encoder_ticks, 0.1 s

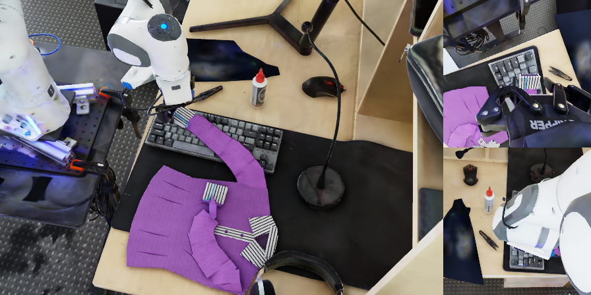R joints 28 3 -20 -160 21 161 9, 374 45 68, -1 10 -99, 39 92 9, 72. Camera 608 -701 1120, -8 52 -85, 99 16 1
2363,2079,1816,231,2292,3885,2149,72

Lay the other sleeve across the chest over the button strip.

2362,2101,1829,235,2337,3915,2109,72
